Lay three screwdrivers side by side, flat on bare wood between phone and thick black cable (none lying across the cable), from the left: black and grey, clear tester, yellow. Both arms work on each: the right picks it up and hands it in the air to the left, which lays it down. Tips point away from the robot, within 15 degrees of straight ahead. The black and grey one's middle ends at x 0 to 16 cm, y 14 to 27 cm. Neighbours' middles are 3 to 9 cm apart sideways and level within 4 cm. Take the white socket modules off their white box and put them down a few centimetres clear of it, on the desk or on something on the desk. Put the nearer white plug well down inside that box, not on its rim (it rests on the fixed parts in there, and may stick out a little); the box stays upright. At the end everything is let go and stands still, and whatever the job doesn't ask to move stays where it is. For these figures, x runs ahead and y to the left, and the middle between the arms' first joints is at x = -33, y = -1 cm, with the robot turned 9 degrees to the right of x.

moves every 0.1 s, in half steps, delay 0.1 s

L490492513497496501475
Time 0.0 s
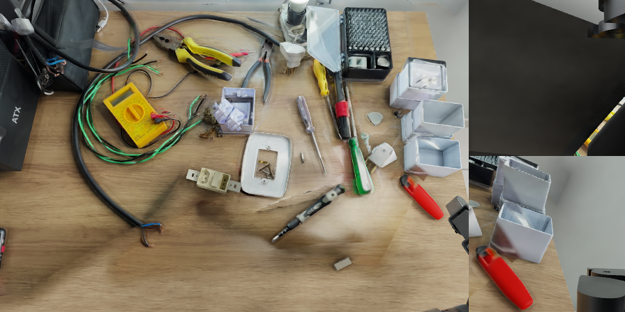C570 R590615266501535594405470512124e569614174 L358557266501583556579465550129e335583222

L480484525497490501474
L462474543495484501461e460472478
Re477494484 L449464558492478502460e445456471
Re472494481 L427456570491470504494
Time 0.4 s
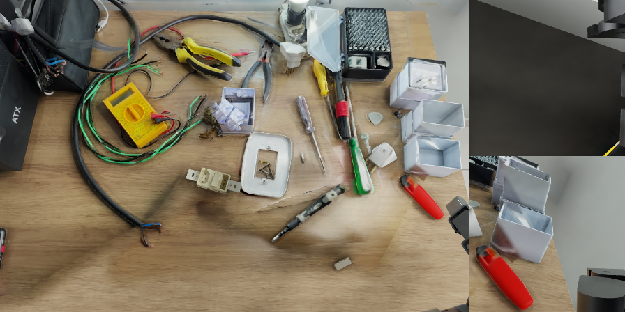C570 R590615266501535594405470512123e569614174 L352552272495585553575468558053e330578220

L410452579494464506485
L396452575502462508506
L386456569506464509500
L377464556512466512500
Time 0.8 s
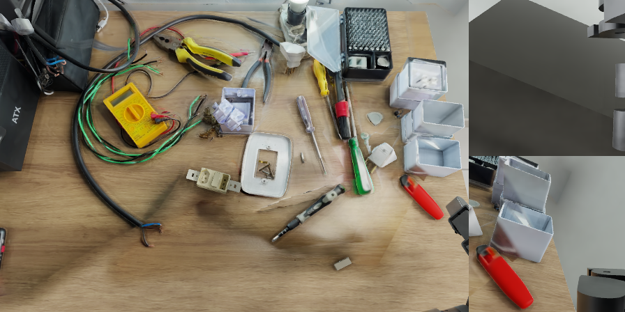C570 R590615266501535594405470512123e566613172 L332543288478585548559472576041e321564218

Re481496489 L370472545515468514500
R492504509492496498474e484496492 L366484531517472518500
R484510518483492494474 L363492522520474521500
R472516535472486488460 L363508510519474526500
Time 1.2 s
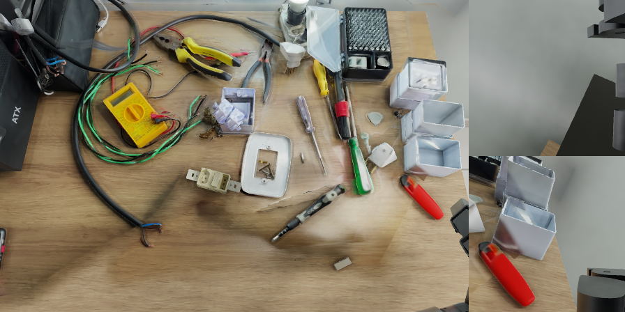C570 R589616267500539592405472512093e565613172 L303538298456574551544468584041e316553215

R460520546463480484460 L365520500519476530500
R446524558453472481500 L367540487516478535500
R438530568445468479491 L372556479512480538500
R432530569445462479489 L386574468510482541500
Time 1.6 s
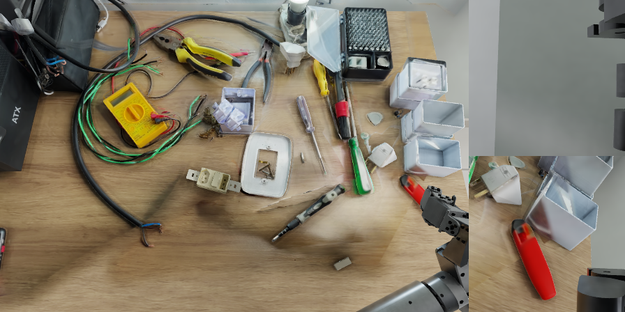C570 R579621278493568573401488501047e564613176 L272543297430550551538465586042e313548211

R429530567447458480500 L398586459508484545500
R425530562453452481500 L417608452505488550500
R424528559457446483500 L432618447504490551500
R428528553463442484500 L454622433507494551500
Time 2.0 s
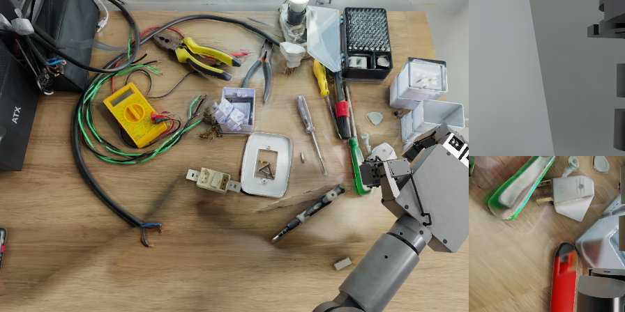C570 R563628292488593535405500469039e565612183 L252561288413515547542474587042e312553206

R429526551471436487500 L474624423507498551500
R436524543479432488500 L503620413506502548500e515604406
R441520539489430491500 L526612406507506546500e521602391
R450516528498428492500 L546602397506512544500e527572397
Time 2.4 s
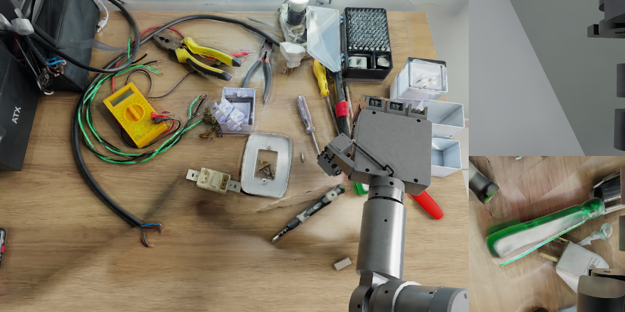C570 R549634302490599509431499427039e579612191 L249586272415476547551486585042e315571192

R455510520504428493500 L566592402507516535500e530552415
R462506509511428493500 L581572404509520531500
R464502502518428494500 L590560405507522527500
R467500489521432492500 L596546406509522524500
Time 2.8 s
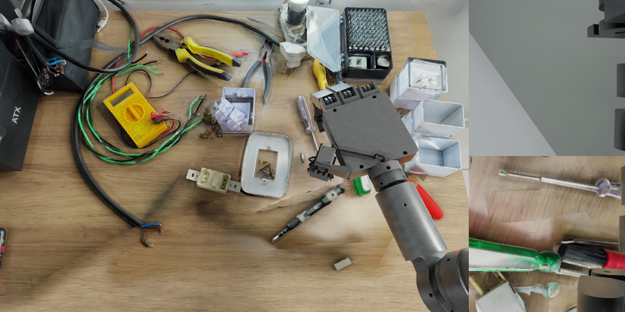C570 R539636305491599509480507402040e606606201 L265603252433450555565497576042e321583173

R466494482522434490500 L603536408508524521500
R468494476528442489500 L603524411507524519500
R465494472533450487500 L599516413509524517500
R462498466533460492500 L584510427507520511500
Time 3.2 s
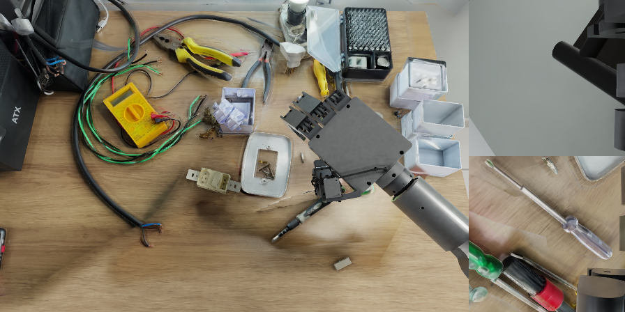C570 R533635302493597525527526407040e613603201 L288609233455436562578505562042e329588156

R464496467533466496500 L568506441505514508500
R473498475523476500500 L546502458505510508500
R481498481515484502500 L529502471501506505500
R490498489506492501500 L515502486e505490480
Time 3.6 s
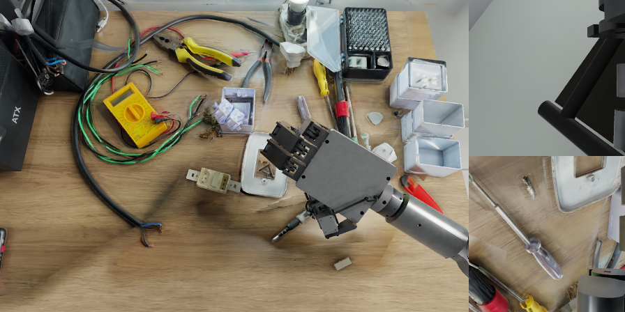C570 R527636296490590543548542423040e603608196 L301610221466431564585507553042e335588147

R494498494 L502502497
R498500496
R498500496
R498500496
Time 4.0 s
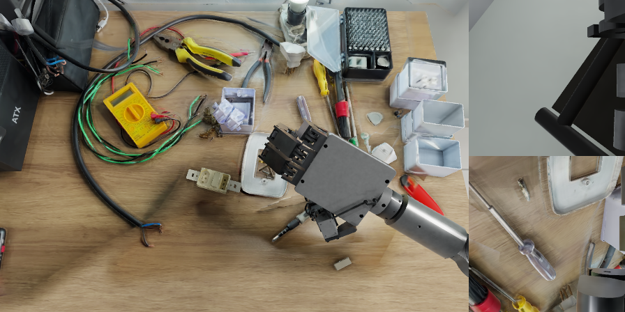C570 R527636295489589544549543424040e602608196 L303610220467431564585508552042e335587145

R496500495
hold
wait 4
R511504509499494495500
R522506518497486489500
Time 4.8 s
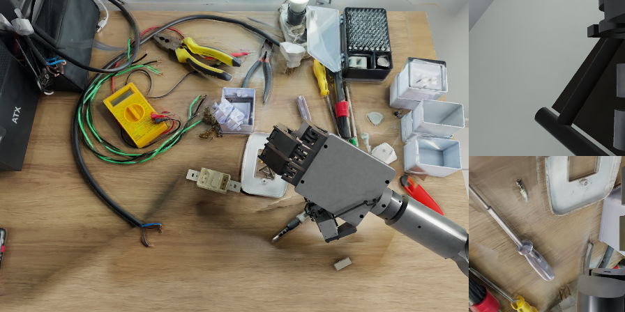C570 R526635295488589543550543425040e603607197 L303610220467431564585508552042e335587145

R540506531492476479500
R550508537487470471500
R547506535488478474500
R536506526489486479500
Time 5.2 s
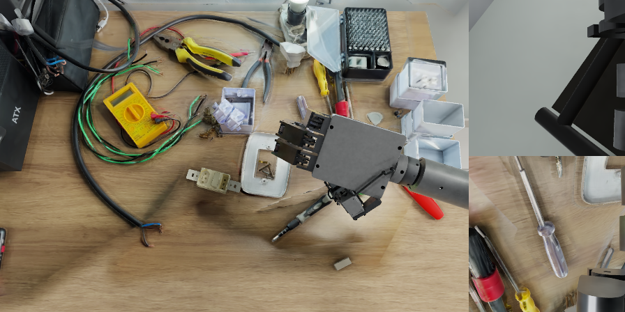C570 R535637301496594535568528432040e610598212 L303610220467431564585508552042e335587145

R520514517495494490500
R510526511
R504518505
hold
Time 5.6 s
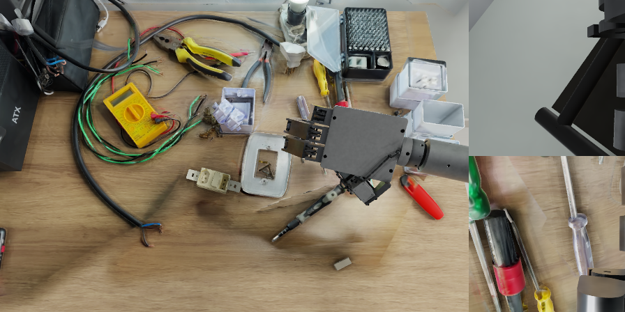C570 R539642304502595531573520434040e610593220 L303610220467431564585508552042e335587145

hold
hold
hold
L518502494502504501500
L533504487503506502500
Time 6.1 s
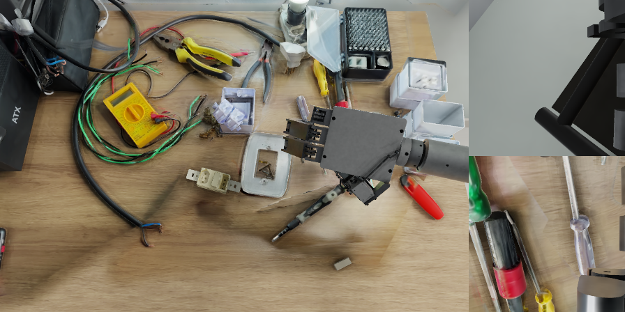C570 R539642304502595530573520434040e610593220 L303610220468430564585508552042e336587144

L559508475505510503500
L581512467507514504500
R503506502500502507500 L602512454509518505500
R509510505500506516500 L620508444509520505500
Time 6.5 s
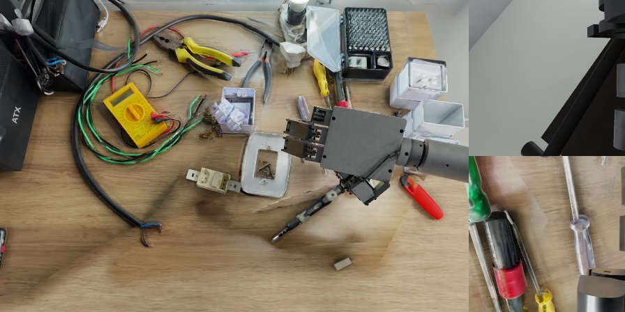C570 R539642305500595531572521434040e609593221 L318612214476426563589509544042e342588138

R510516503496508521500 L626506438507520504500
R511522505495508523500 L625502436506518506500
R505528503497506517500 L625504436501516505500
R499534502499502506500 L627506437499514506500
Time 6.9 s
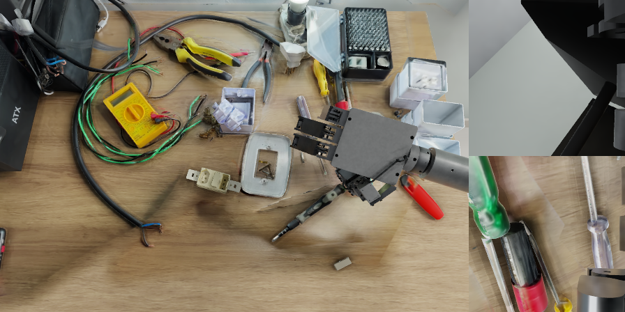C570 R542647306489595530565530430040e604594222 L346612201489422561595511531042e357585126

R487520499 L632506444499512509500
R474504496 L634508453499510509500
R471504494 L638506476502508508500
R468502495 L642504497504508509500
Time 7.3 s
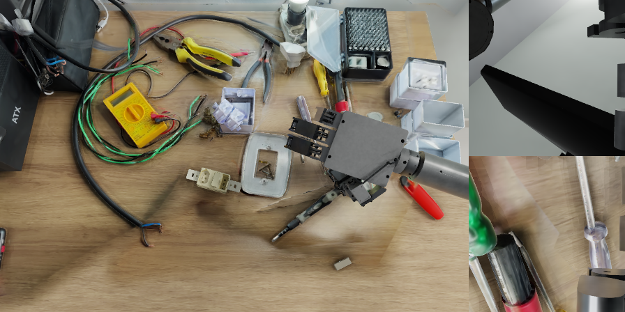C570 R539649306487594530564531430039e600593224 L375614190500421561596517521042e376579117

R470502496 L640502519506506509500
R472502497 L637500536509506508500
R475500499 L632498549510508506500
R500500500 L500500500500500500500
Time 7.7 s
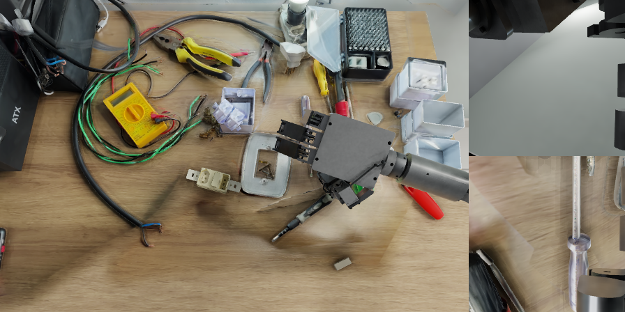C570 R534649305486595529564531430039e599595223 L406614195509418556596522517042e396576116

R500500500500500500500 L500500500500500500500
R497498498 L537498516
L516498508
hold
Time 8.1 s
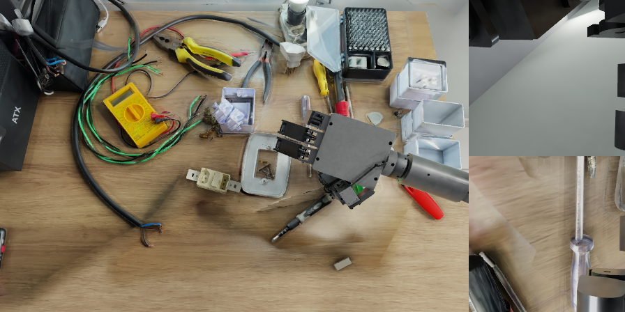C570 R534649304486595528564530429040e599595222 L410613197510417554596522516043e400576117

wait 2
R497502501
R496504500
R496504500
hold
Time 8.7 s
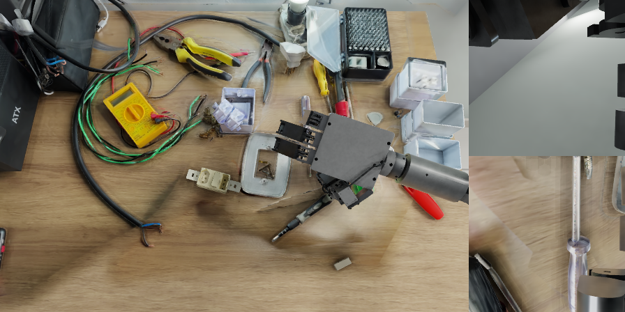C570 R534649305486595528564531429040e599595222 L410613197510417555596522516043e400576117

R497502501
R497502501
R497502501
R496504500
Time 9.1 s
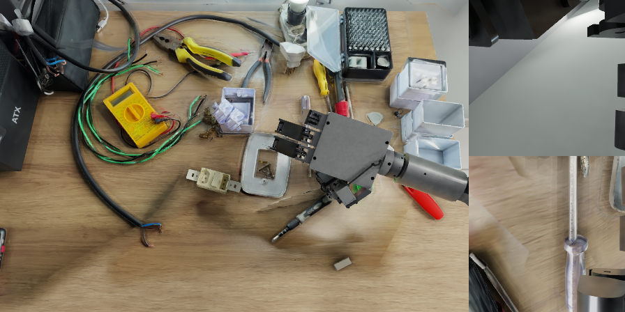C570 R533649305485595528564531429040e598595223 L410613197510417555596522516043e400576117

R496502500
R496502500
R496502500
R496500500
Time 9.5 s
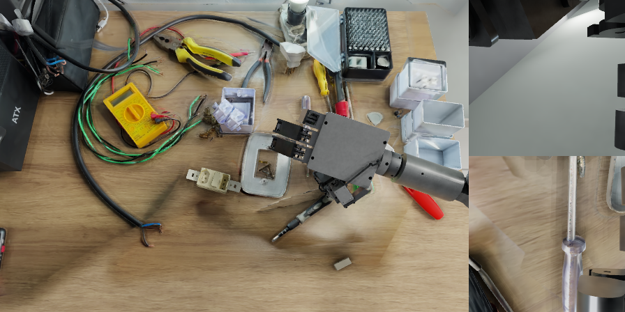C570 R532649305485595529563531429039e597595223 L410613197510417555596522516043e400576117

R496500500
R496502500
R497502501
hold
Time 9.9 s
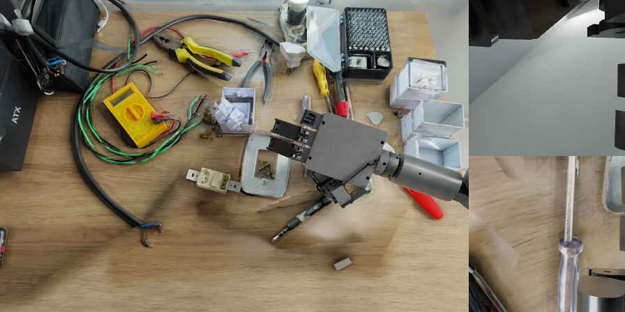C570 R531649305485595529563531429039e597595223 L410613197510417555596522516043e400576117

hold
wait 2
L516502508502502501500
L531502514503502502500
L558502528506504506500
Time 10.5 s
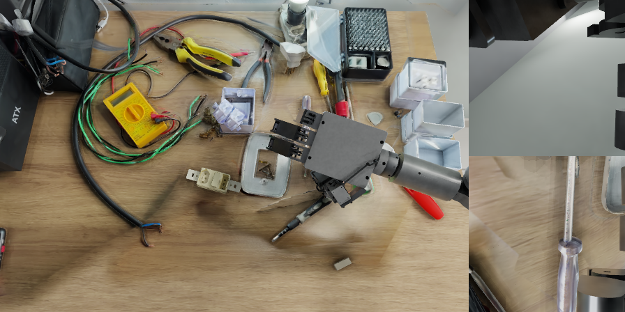C570 R531649305485595529563531429039e597595223 L412614197511417555596522515043e402576118

L579504539508506507500
R501486498502500497500 L601504549508512507500
R503470499 L618504560508516510500
R506472509507500492500 L626504567508520510500
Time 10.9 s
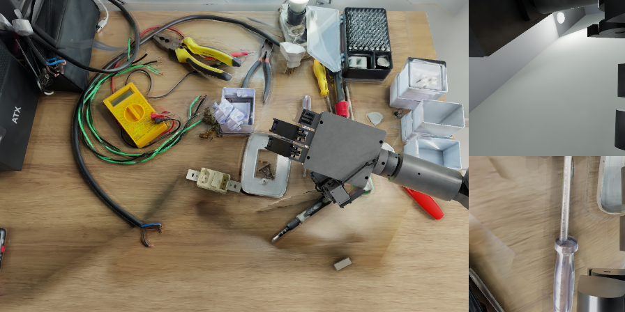C570 R531647305486595529564531430040e598596222 L432615206519415549596527509043e410578123

R507478519512498484500 L626504569508524507500
R508490533518496474495 L619506563506532501500
R508498545525494466495 L613506557505538496500
R509500547526494464500 L591508539502542492500
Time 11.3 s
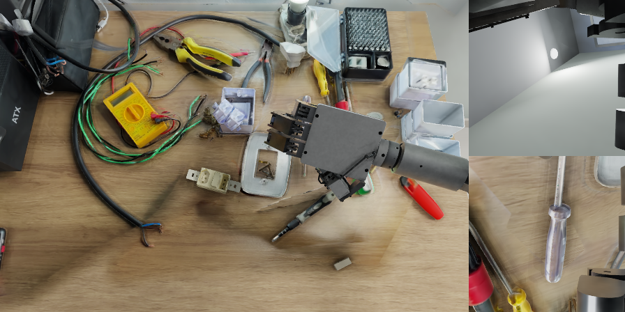C570 R532644310500592539570528434036e601595222 L458616220531414540595530491043e416587135

R510500546526494464500 L568508523502544489500
R507500535520494475495 L543506514501534491500
R504500524512496484495 L525504508499524495500
R503498511505500491500 L512502503499512497500
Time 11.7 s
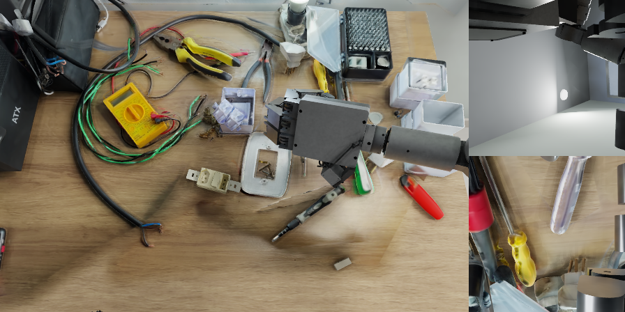C570 R534644318517582554578522442030e601591227 L471618225535411530591523465043e413600151

hold
hold
hold
hold
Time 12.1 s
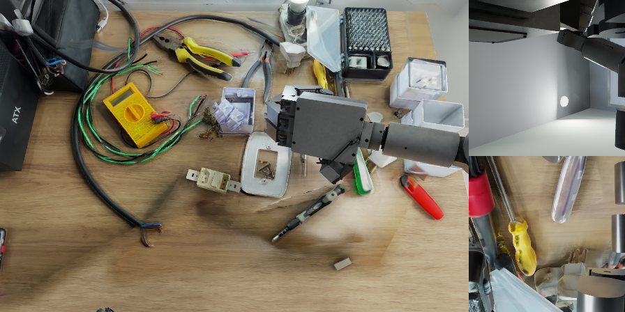C570 R534643320519581556579521442028e600590228 L472618225535411530590523462043e412602153

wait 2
R501508510
R503516518499502502500
R500512512
R499510509
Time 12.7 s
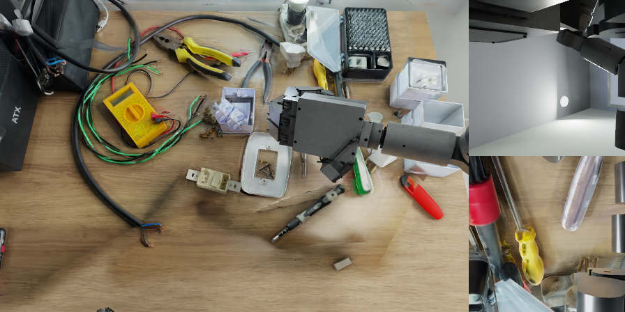C570 R535647321520581555578520441028e598589229 L472618225535411530590523462043e412602153

R500518507
R500516504
R497512501
R498510499
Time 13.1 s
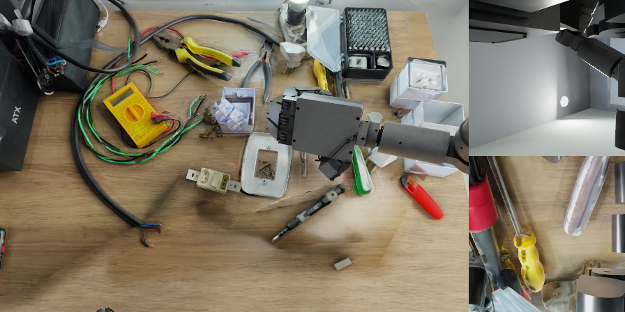C570 R535650323520581555578521441028e594587232 L472618225535411530590523462043e412602153

R498508499
R499508502500502500494
R498510503500502500494
R498508503500500500492
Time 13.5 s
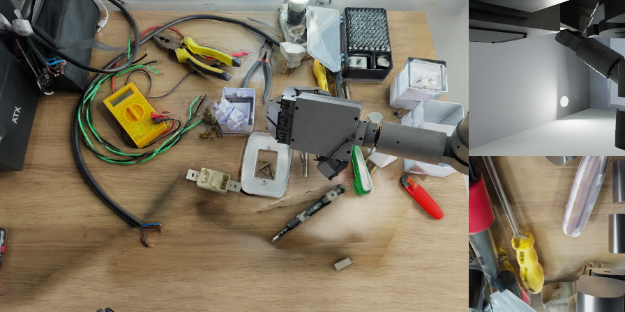C570 R535650323520581555578521441022e593586233 L472618225535411530590523462043e412602153

R500504504500500500490
R500500500500500500500
R500500500500500500505
hold
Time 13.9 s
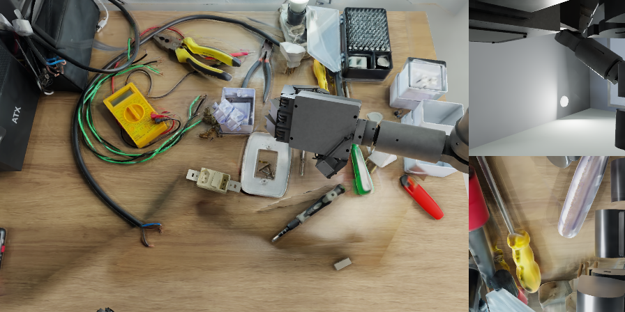C570 R534650324519581555578522441014e592585234 L472618225535411530590523462043e412602153

hold
R500504500500500500506
R499508502501500498506
R499506502
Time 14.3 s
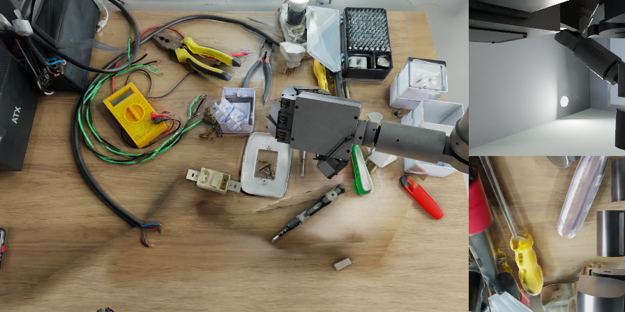C570 R534651324519581555578522441015e591584235 L472618225535411530590523462043e412602153

hold
hold
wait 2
R500502500500500500496
R499504502
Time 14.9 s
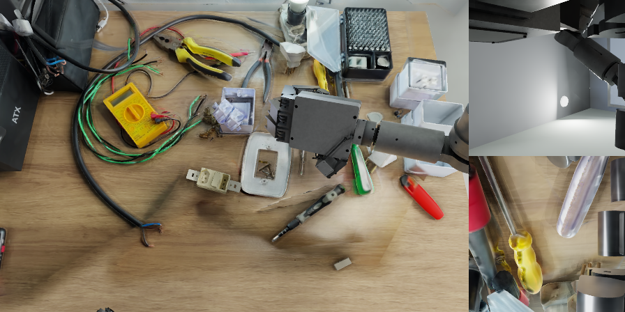C570 R534651324519581555578522441014e591584235 L472618225535411530590523462043e412602153

hold
R500500500500500500505
R500500500500500500505
R501492505500500500505
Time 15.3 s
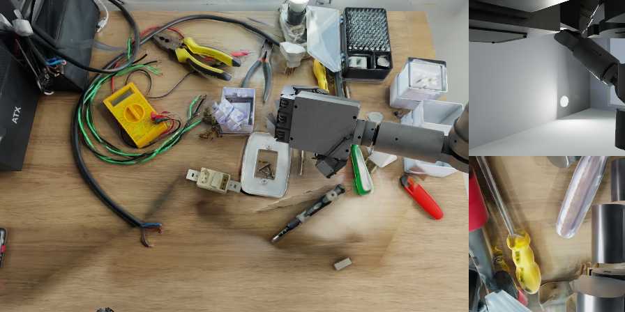C570 R534651324518581555578522441009e590583236 L472618225535411530590523462043e412602153

R502508501500500500505
R500510500
hold
hold
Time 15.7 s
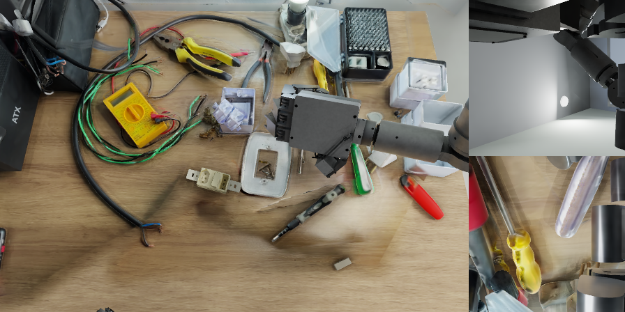C570 R534651325518581555577523441009e589580238 L472618225535411530590523462043e412602153

R503504499500500500505
R503504499500500500505
hold
hold
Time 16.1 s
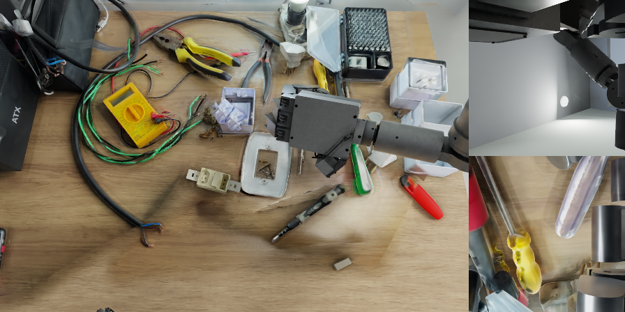C570 R534651325518581555577523441009e589581237 L472618225535411530590523462043e412602153

R501490498
R499478497
R500468484
R501462471
R504474474
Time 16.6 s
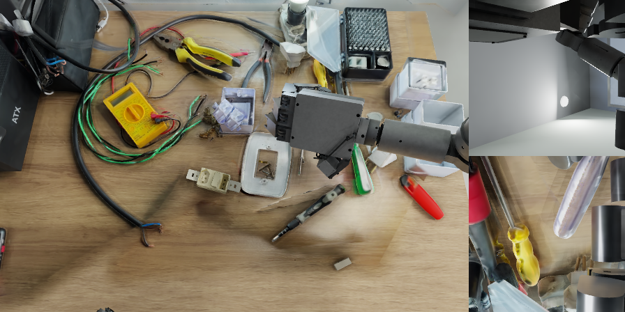C570 R534646322518582554577522441009e596588231 L472618225535411530590523462043e412602153

R504482481
R501492491
hold
hold
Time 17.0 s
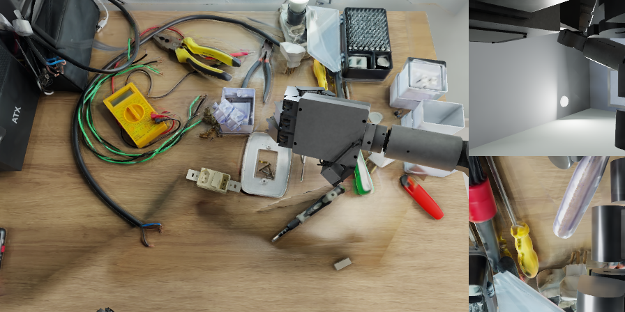C570 R534642318518582555577522441009e602592226 L472618225535411530590523462043e412602153

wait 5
R497494493494504506500 L514498508505500508500
R493490489487508513500 L530500516508500514500
R485482482478516524500 L551500528514502527494
R478476475470522533500 L565498539521504538494
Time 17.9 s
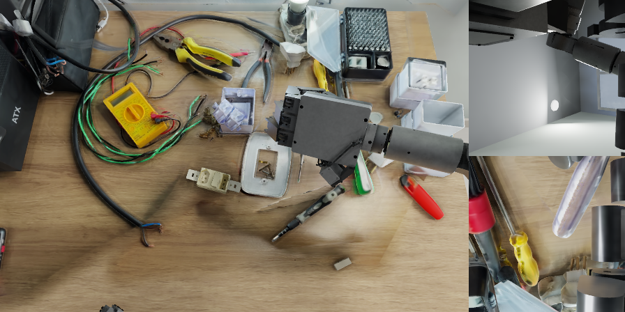C570 R533641317515587548573523435009e603593224 L477619227543413526587531462039e413601154

R469470467463524541500 L561500551532504552500
R464464459455528547500 L552506557540502562500
R459464459454528549500 L528512559547500561500
R458468461454526549500 L508516556547500561500e495508532
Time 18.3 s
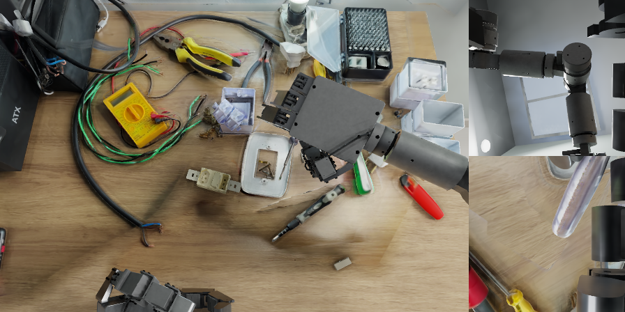C570 R525634309490598517550520416009e605598217 L489620238575434505565571473037e418600160

R457472460453526551500 L495518555550498561500e486512527
R456472461453526551500 L485522556555498559500
R452476464450526552500 L478522559556496558500
R451480466450526552500 L473520561556496558500
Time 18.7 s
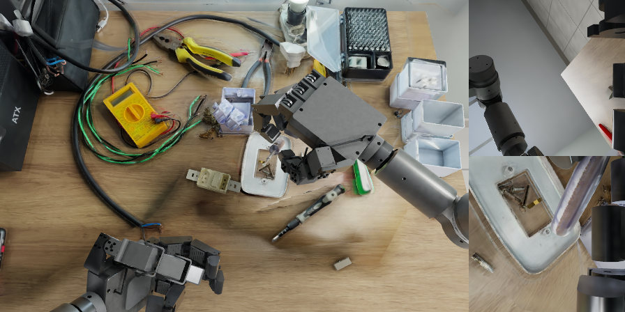C570 R516627301453587488527501404009e604603209 L487625251596476488525596509037e417602165

R450484470451526550500 L471516560557498556500e479510508
R449488472448526548500 L468514560558498554500e473514509
R448494473446526547505 L465512558558502554500
R450498474446526547505 L466506556558506554500
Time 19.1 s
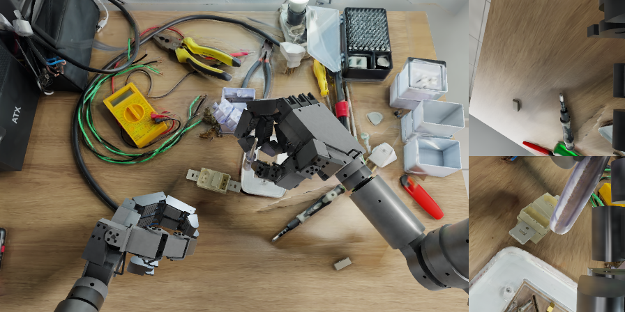C570 R505624294421554472512470405009e599608201 L481628264597522490485585550037e413603166

R449500476444526546505 L464500551558508554500
R451502477445526544505 L465494547557510556500
R452504478444526543505 L467486536556508555500e453522539
R452504478444526543505 L467478527554506554500e449520546
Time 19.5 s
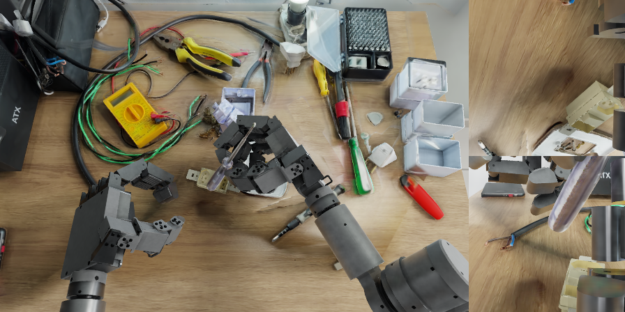C570 R494625289404512477511437424008e586612193 L474628274579561504462544581037e407606170

R459502482452522537505 L471476517546504547500
R465502484458518531506 L479476508538502534500
R471494487470514522506 L485482505526500523500
R474486489482508515506 L491488504518500516500
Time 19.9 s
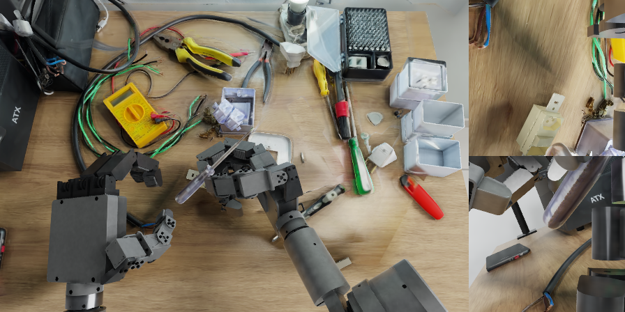C570 R486625285402481494519418447008e572613186 L468623278558578524457504590037e399609177

R477480488490504508506 L496494502509500508500
R480474490499502502506
R490484494500500500506
R498496499500500500506
